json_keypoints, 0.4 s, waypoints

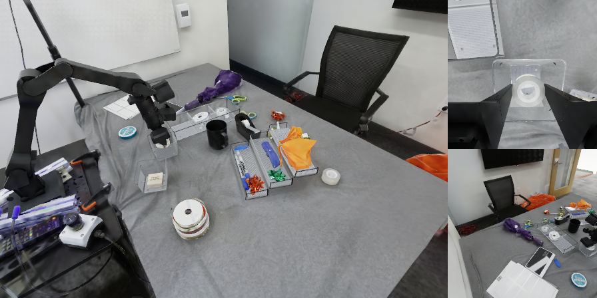R 442 -29 69, 14 -3 -99, -18 -98 1, 48. Camera 271 -740 606, 40 63 -66, 82 -58 -5
{"arm": {"points": [425.9, -24.7, 188.0, 448.4, 5.0, 69.0, 435.9, -62.1, 69.4]}}

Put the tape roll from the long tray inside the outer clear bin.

{"arm": {"points": [427.2, -25.0, 163.4, 448.3, -0.6, 44.3, 437.6, -57.1, 44.8]}}
